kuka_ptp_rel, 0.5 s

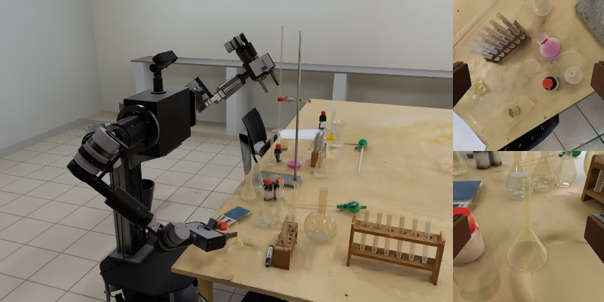R joints 9 35 -52 -84 35 -48 45, 494 -438 87, 39 89 -25, 92 -40 0, 72. L joints -41 42 -18 -115 -106 109 -31, 418 462 435, 54 0 -84, -53 -77 -35, 74. Camera 951 -1674 874, -32 88 -34, 94 35 0

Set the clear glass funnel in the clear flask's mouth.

R: PTP_REL {A1 -1.27, A2 0.58, A3 1.08, A4 0.05, A5 0.40, A6 0.75, A7 -0.65}
R: GRIP(70.8)
